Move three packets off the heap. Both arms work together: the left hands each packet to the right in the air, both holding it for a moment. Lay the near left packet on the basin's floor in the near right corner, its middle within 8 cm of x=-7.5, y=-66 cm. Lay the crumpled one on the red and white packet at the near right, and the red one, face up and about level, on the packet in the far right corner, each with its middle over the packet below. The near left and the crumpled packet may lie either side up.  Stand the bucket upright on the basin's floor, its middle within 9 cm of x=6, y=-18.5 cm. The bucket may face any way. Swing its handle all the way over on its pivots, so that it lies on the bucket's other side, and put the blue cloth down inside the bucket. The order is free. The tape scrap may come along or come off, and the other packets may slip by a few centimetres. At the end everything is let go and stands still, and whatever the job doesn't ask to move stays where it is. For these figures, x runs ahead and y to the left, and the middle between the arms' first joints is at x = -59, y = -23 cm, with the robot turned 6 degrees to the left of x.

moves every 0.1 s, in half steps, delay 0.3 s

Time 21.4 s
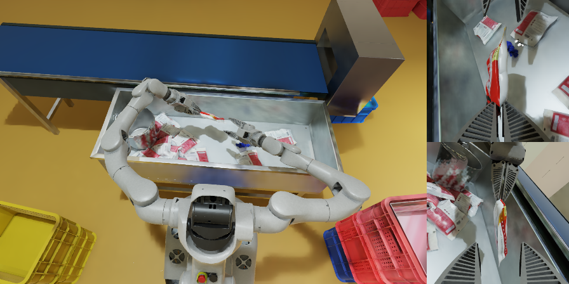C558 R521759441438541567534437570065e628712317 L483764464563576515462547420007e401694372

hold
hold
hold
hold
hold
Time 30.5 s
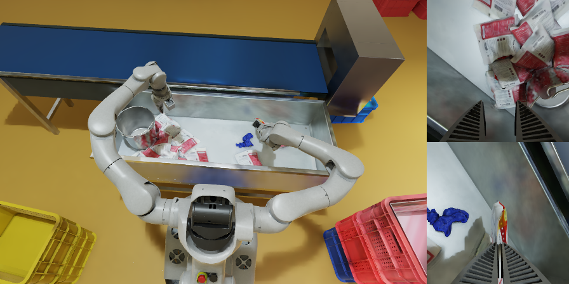C558 R581769444521572566557436552004e621700341 L434755464494596526420510442048e407659367

R550510504491518487497e474456534 L470506502505504516500e522468494
R540496523497514488497 L481490511507506514500
R552516520495518488497 L471500510507506518500
R555526516493520488497 L466510505505506518500
R529512512495510492497 L486506501503504510500e518480497
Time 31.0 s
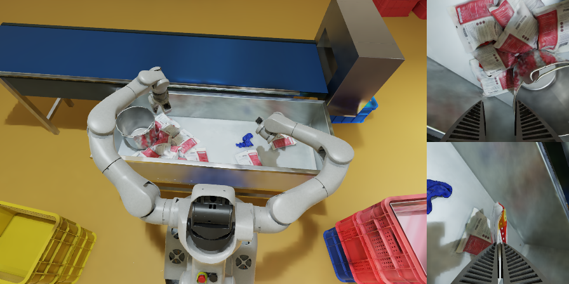C558 R594773444539574555558434547004e615694350 L425757465480593530416500446048e410655366

R521514510498506494497 L488504503505502508500e524474496
R527524508496508494497e477478520 L491494509507504508500
R528530504496508494497e475472520 L490496507505504508500
R515506517500506496497 L490502505503502508500
R513508513 L490504503502502506500e522484500
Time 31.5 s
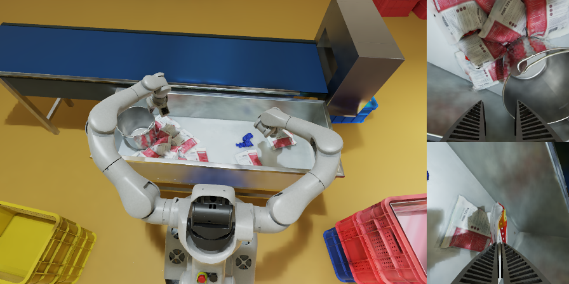C558 R604778447551573546559431543004e609690357 L418759466471589534415492449048e412651365

R514516503498504496497 L492504501e524482500
R514516499498504496497e481476513 L503492508502502504500
R512514497e479466512 L500496506
R503496510500502498497 L496500502
R505498508 L494504500502500502500
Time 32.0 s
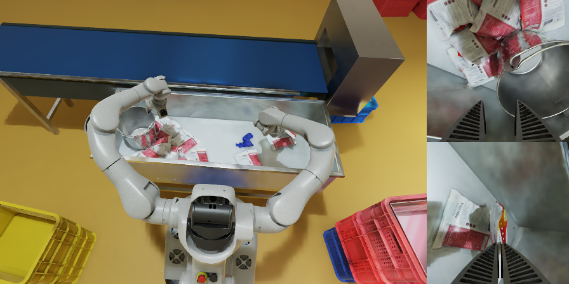C558 R609782449555572542559430541004e605687360 L415760466467587536414488450048e415649365

R508510499 L494504502e518488499
R512514495496502498497e482480507 L496502502502500502500e522484500
R510510495e482478507 L504490506
R496492506 L504496504
hold
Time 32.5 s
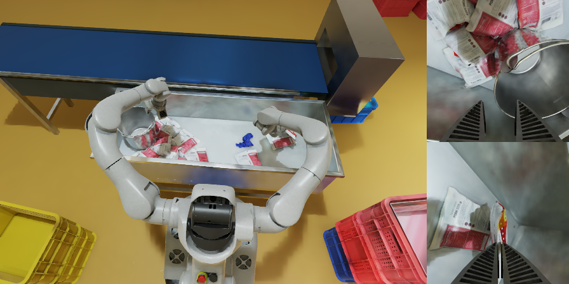C558 R610784450557572541559430541004e601683362 L414761466465586536414486450048e417648365

R502502496
R502504496
R502504496
R502502498
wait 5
R500530506500500500508
R503560514
R501556512
R485546493
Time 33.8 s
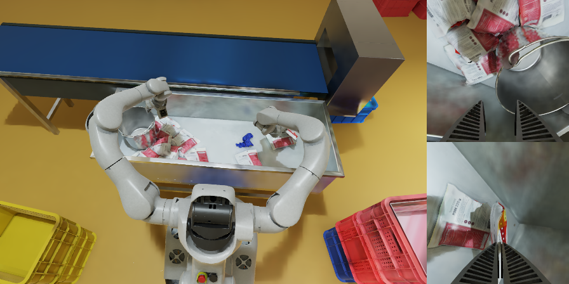C558 R611784450557571540558430541004e599681363 L414760467465586537414487450048e419647365

R475540484
R468548478e481504513
R468552478e477504516
R469548486500500502508
R475546488
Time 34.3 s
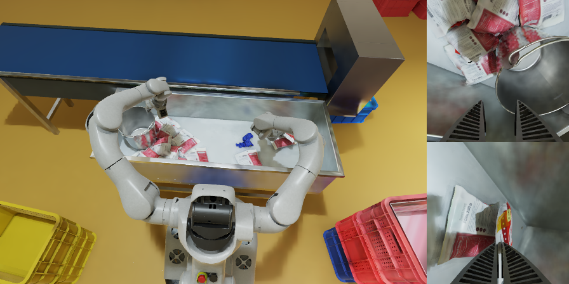C558 R609795451558570541558429540006e597688366 L414760467465586537414487450048e419647365

R485538485
R489532489498500502508e481496511
R491532493e477492512
R486522501500498502508
R488518501
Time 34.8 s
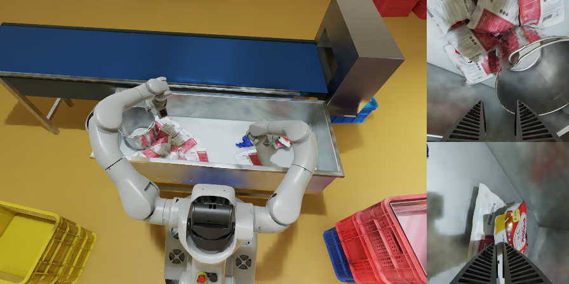C558 R605805448558571540558429540010e594691368 L414760467465586537414487450048e419647365

R494514496
R496512496e481490509
R498514498e477488510
R490508505
R492510503
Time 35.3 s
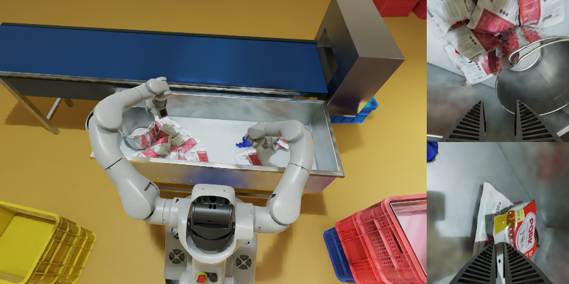C558 R604810447558571540558430541011e591690370 L414760467465586537414487450048e419647365

R496512500
R498512498e484496507
R498508496e486494505
R492500501500500500508
R494500500
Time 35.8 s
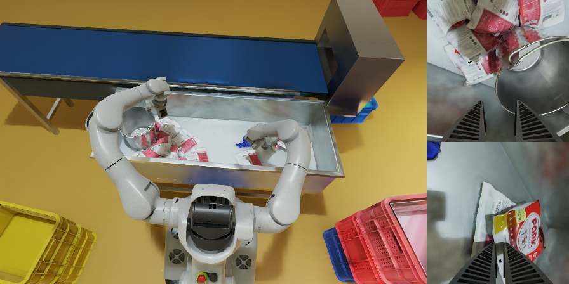C558 R604812447558571541558430541012e588689371 L414760467465586537414487450048e419647365

R496502500
R496502500
hold
hold
R498500500500500500514
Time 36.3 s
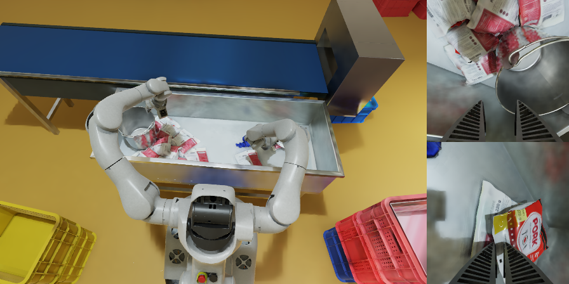C558 R604812447558571540558429541012e586688372 L414760467465586537414487450048e419647365

R500498500500500500509
R498494498500500500517
R494490496500500500513
R483488489500500500508
R475490482
R465454483502504504540e486446497
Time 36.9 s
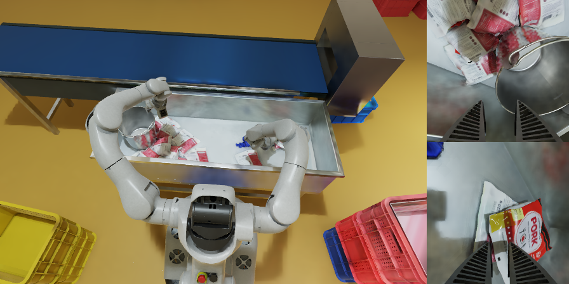C558 R603812447558571540558430541029e586687372 L414760467465586537414487450048e419647365

R457414487505508510540e487414489
R457414509509516517540
R455442517512524523531
R459460515512526525519
R461466517512526525506e493460490
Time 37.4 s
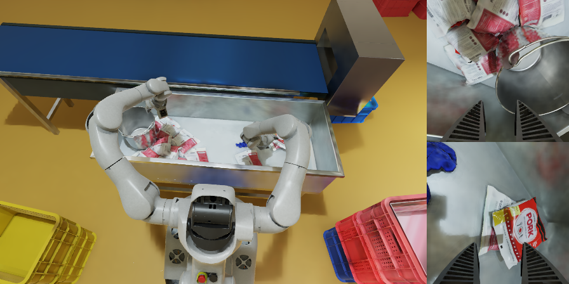C558 R594803442556574538564433537076e584678371 L414760467465586537414487450048e419647365

R463470517512528527500e489462491
R460470523514526525500
R459480519512526525500
R457488515512528525500
R459494513512528525500
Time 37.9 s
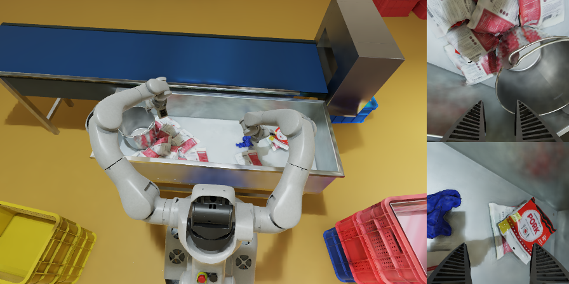C558 R583795444545583532585448513100e585670368 L414760467465586537414487450048e419647365

R459502513512526527500
R457512509510528527500
R452518506510528527500
R458522505510524523500
R466520503507520519500e530540496
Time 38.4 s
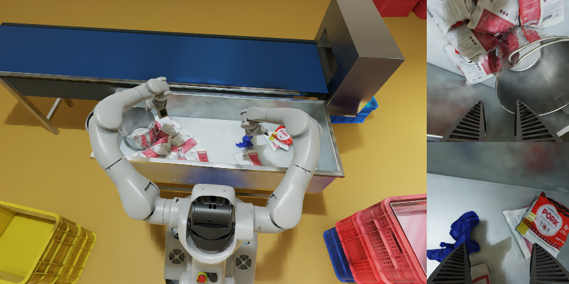C558 R570793447532589531595470487100e589671367 L414760467465586537414487450048e419647365

R470518502505518518500e530544496
R494516496503512510500
R494512498502508506500
R486508501503508508500
R486510501503508508500e516530497
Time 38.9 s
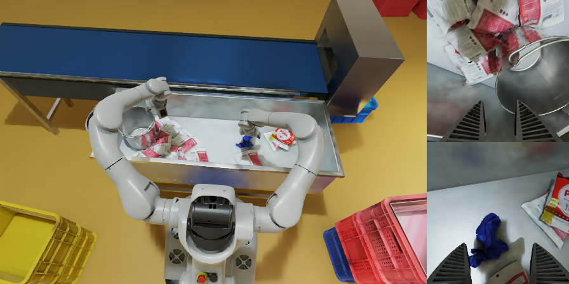C558 R560797448521592533594490468100e594678366 L414760467465586537414487450048e419647365

R488508501503508508500e518532497
R498512496500508506500
R496508500502506504500
R492506501502506504500
R490506499502504506500
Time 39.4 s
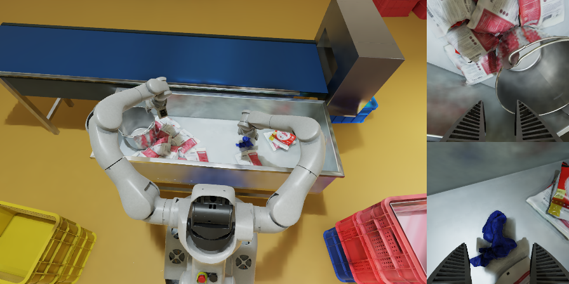C558 R557799449517593533592496462100e596682366 L414760467465586537414487450048e419647365

R492504501500504506500e512522495
Re510520497
R508506497
R506504500
R504502500
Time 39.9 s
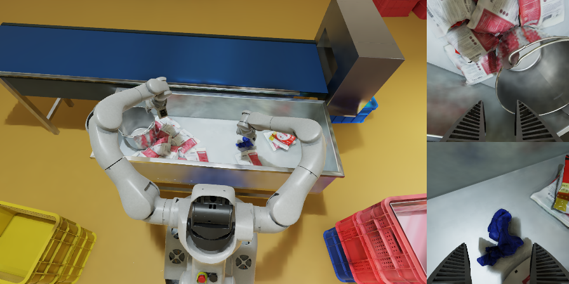C558 R554800449515593534591501458100e598685365 L414760467465586537414487450048e419647365

hold
hold
hold
hold
R502530506 L494526504500500500491
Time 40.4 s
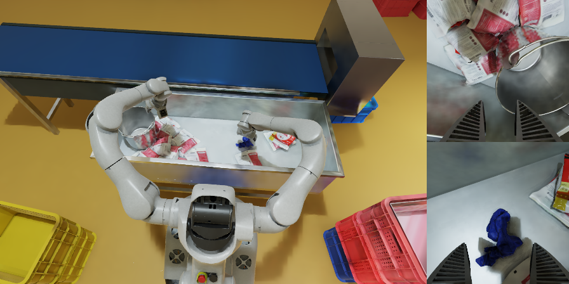C558 R555800449515593534591501458100e598686365 L414760467465586537414487450048e419647365

R505558512 L489552511500502500491
R503554508 L488546507
R502546506e496544504 L487546509
R503542508e498544502 L485548513
R502540500 L485542509
R498528500 L487534511
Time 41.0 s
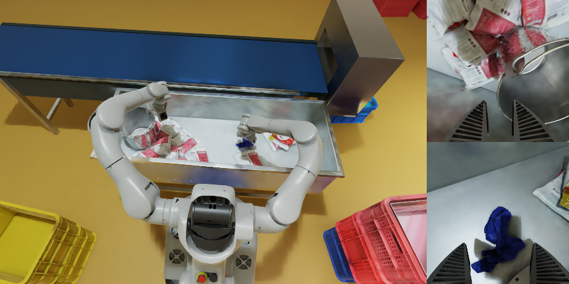C558 R556809451515593534591501458100e597691367 L413768468466586538414487451039e419650367

R494520502 L487530511
R496516502 L489526509
R498508504 L492514507
R498508504 L492512507
R498508504 L491512509
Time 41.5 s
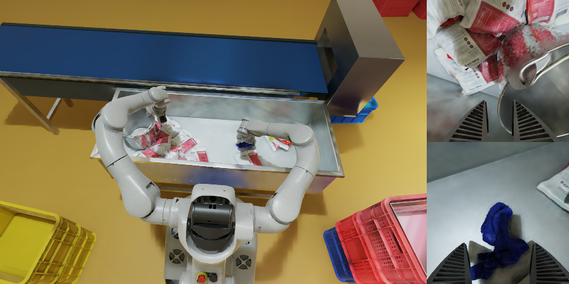C558 R557817451515593533591500458100e596698367 L411777470466586538414487451039e419655371

R498508504 L490512507
R498506504e502516498 L492510505
R500506504e502516498 L494508504
R502508500 L492508507
R500506502 L492508507
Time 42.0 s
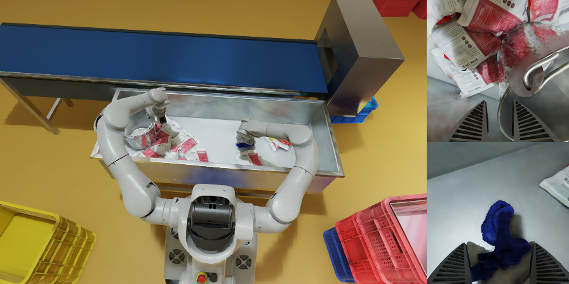C558 R556819451515593533591500458100e596699367 L410781471466586537414487451039e420658373

R498504502 L492508507
R498502502 L494504504
R496500504 L496500502
R496498504502500500460 L498498502498500500460
R496498504502500500460 L498498502498500500460
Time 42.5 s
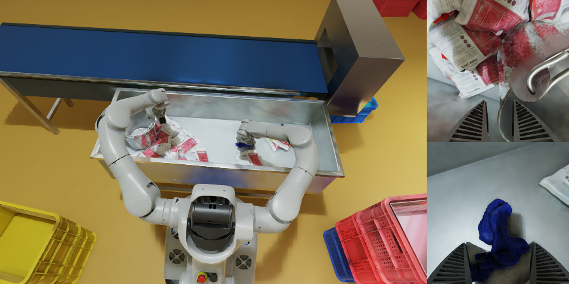C558 R557820451515593533591500458100e596701367 L409783472466586538414487451039e420659374

R498500502502500500460 L500500500500502500483
R498500502500500500460 L500502498500500500495
R500500500500500500460 L500502498500500500495
R500502496500500500466 L498500500500500500495
R498502496500500500467
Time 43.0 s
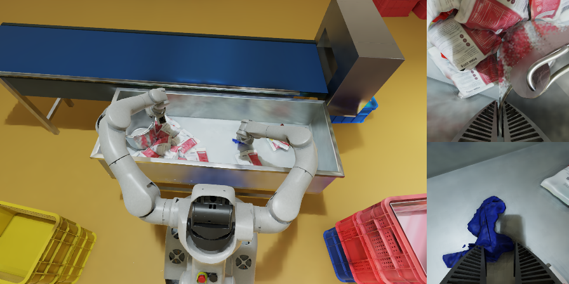C558 R556820452515593534591500458041e596702367 L409782473465586538414487451006e421659374

R498500498500500500467
hold
hold
hold
hold
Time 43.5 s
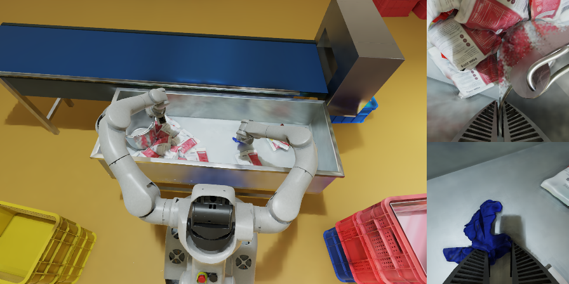C558 R556820452515593534591501457034e596701367 L409782473465586538414487451006e420659373

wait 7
R500474498 L498466500
R500448498 L498430500
R504434500500498500490 L500408502
R508430499500496500490 L502402506
R526420494500484500490 L530412504502506502495
R541408489502474500490 L560424498502512502495
R547418488502476500490 L576454492502516500495e505474484
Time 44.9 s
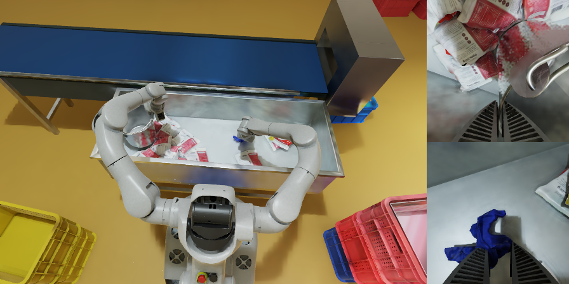C558 R557811451515593534591500459034e599696365 L409771472466587537414486452006e420654370

R541430491502478502490 L572480493500516502495e505486492
R541438491502478502490 L566492491500514502495
R530458494502488500490 L540494497502508502495
R527458492502488500490 L544494497502508502495
R533452487502480500490 L560490498502512502495
